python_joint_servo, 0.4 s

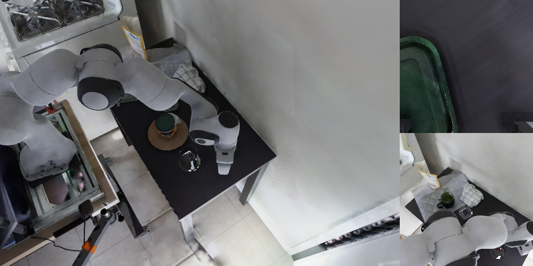R joints -23 57 -10 -88 11 144 43, 583 -364 18, -2 -3 -100, -58 -82 3, 74. Camera 236 -742 1097, 26 43 -87, 85 -53 0
arm.servo_j([-0.403, 0.989, -0.169, -1.541, 0.189, 2.514, 0.751])
arm.gripper.move(0.074)

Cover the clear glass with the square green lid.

arm.servo_j([-0.531, 1.122, -0.189, -1.336, 0.209, 2.437, 0.725])
